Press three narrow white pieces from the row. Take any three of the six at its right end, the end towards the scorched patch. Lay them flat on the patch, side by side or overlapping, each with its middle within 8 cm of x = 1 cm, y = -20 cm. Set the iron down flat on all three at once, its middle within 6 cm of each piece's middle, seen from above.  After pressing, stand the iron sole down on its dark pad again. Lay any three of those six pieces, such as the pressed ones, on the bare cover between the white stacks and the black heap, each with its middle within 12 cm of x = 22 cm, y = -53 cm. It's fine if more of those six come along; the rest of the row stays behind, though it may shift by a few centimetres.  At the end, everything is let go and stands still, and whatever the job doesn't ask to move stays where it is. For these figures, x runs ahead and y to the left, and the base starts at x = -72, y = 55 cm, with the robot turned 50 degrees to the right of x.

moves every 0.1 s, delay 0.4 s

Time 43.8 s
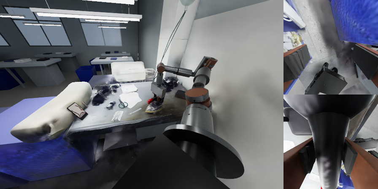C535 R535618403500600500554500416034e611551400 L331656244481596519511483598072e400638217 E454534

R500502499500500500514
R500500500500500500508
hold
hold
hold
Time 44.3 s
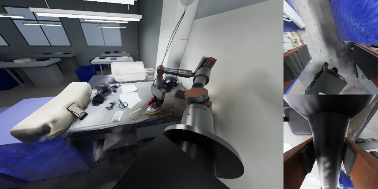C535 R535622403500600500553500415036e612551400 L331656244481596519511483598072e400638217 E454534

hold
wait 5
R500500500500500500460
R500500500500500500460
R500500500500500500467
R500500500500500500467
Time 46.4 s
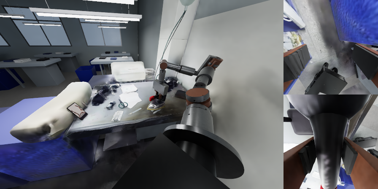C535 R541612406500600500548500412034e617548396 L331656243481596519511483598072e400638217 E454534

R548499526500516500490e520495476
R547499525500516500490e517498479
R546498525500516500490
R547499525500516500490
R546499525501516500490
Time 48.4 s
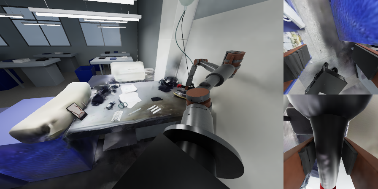C535 R628616453501600500450501413034e634540377 L331656244481596519511483598072e400638217 E454534

R500503500500500500519
R500501500500500500519
R500500501500500500513
hold
hold
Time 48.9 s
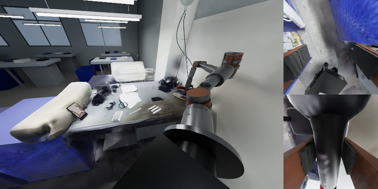C535 R628620453501600500450500413036e634541377 L331656244481596519511483598072e400638217 E454534

hold
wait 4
R500492500
R499484501
R492470496501499500513
R486459489501497500513
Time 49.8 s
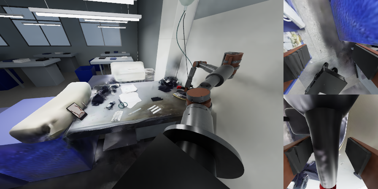C535 R628620453500600499450500414053e634541377 L331656244481596519511483598072e400638217 E454534

R477475470501493500500
R469495453500490500500
R462505448500486500500
R457508452500484500500
R450514460500480500491
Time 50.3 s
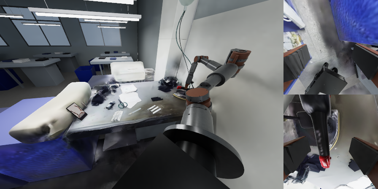C535 R623607449500600500453500412066e636538374 L331656243481596519511483598072e400638217 E454534

R444519466500477500491
R441521469500476500490
R441521470500476500492e493514520
R441522470500476500491e488515527
R439522471500476501492
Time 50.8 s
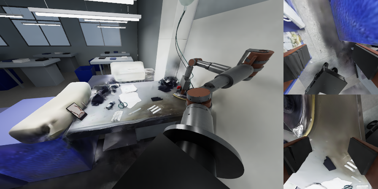C535 R599611426500600500482500402060e642537363 L331656244481596519511483598072e400638217 E454534

R440522471500476500490
R440522470500476500492
R442522471500476500491
R445521472500477500493
R460525479499486500493
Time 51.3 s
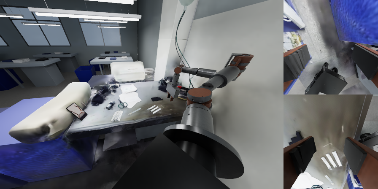C535 R567623410500600501526501403045e636543375 L331656244481596519511483598072e400638217 E454534

R474529485499493500494
R487526491
R493520494
R498510497
R500503499
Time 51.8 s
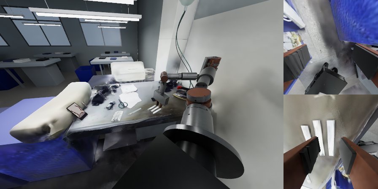C535 R541635397499600501558501418032e619550395 L331656243481596519511483598072e400638217 E454534

hold
hold
hold
R501505499
R502510497
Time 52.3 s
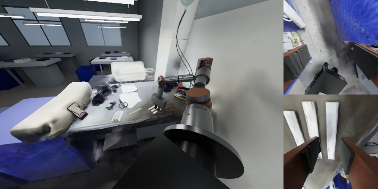C535 R538642395499600500559501420031e614552398 L331656244481596519511483598072e400638217 E454534

R502509498
R501506499
R500503500500500500482
R500501500500500500482
R500500500500500500493
R500500500500500500495
R500500500500500500495
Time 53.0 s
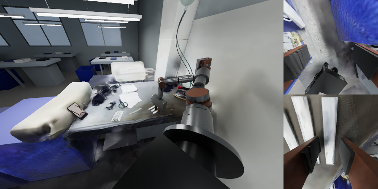C535 R539645394499600500559501419025e614552398 L331656244481596519511483598072e400638217 E454534

hold
R500495500500500500506
R499490501
R492493512500499500500
R485498522500498500500
R488503517
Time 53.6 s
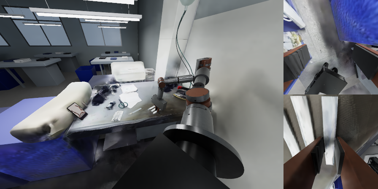C535 R539645394500600500559501419017e613552398 L331656244481596519511483598072e400638217 E454534

R493506508
R498504503500499500514
R500501501500499500510
hold
hold
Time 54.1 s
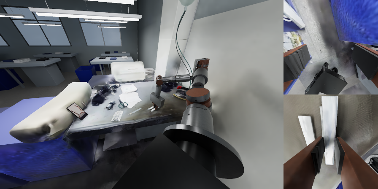C535 R535644401500600500560500420017e610553400 L331656243481596519511483598072e400638217 E454534

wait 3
R500502500
R500504499
R500502500500500500485
R500500500500500500485
R500500500500500500494
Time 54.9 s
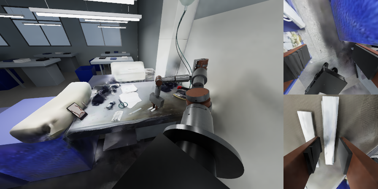C535 R534645401499600500561500421027e610554401 L331656244481596519511483598072e400638217 E454534

R500500500500500500495
R500500500500500500495
R500500500500500500495
R499495500500500500505
R499490501
R489493509501501500500
R480498517501503500500
R483503513
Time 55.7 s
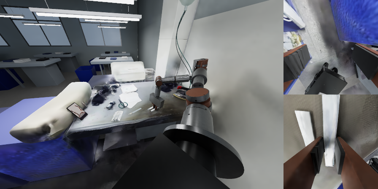C535 R535645401500600500561500421017e609554401 L331656244481596519511483598072e400638217 E454534

R491506506
R497504502499500500514
R499501500499500500510
hold
hold
